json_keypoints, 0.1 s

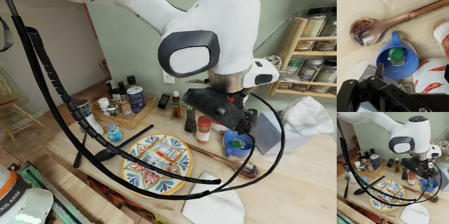R 461 -487 152, 23 -12 -97, 45 89 0, 88. Camera 106 -493 449, 68 43 -59, 48 -87 -8
{"arm": {"points": [433.9, -473.3, 267.6, 437.0, -535.8, 151.8, 485.6, -439.0, 151.5]}}

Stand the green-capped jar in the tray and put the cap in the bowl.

{"arm": {"points": [436.3, -475.0, 269.8, 439.2, -537.0, 153.7, 487.4, -440.3, 153.6]}}
